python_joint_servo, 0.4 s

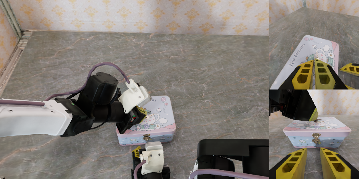R joints 81 112 26 52 67 33, 198 -19 41, 95 19 -23, 19 -98 -2, 29. L joints -37 92 42 14 17 13, 290 -3 95, 40 -72 -57, -88 -47 -2, 0. Camera -98 -19 697, 62 6 -78, 7 -100 -2
right.servo_j([1.420, 1.963, 0.454, 0.912, 1.163, 0.582])
right.gripper.move(0.029)
left.servo_j([-0.644, 1.603, 0.734, 0.236, 0.303, 0.233])
left.gripper.move(0.000)

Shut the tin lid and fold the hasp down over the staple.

right.servo_j([1.428, 1.953, 0.438, 0.874, 1.186, 0.596])
right.gripper.move(0.030)
left.servo_j([-0.645, 1.606, 0.743, 0.193, 0.298, 0.232])
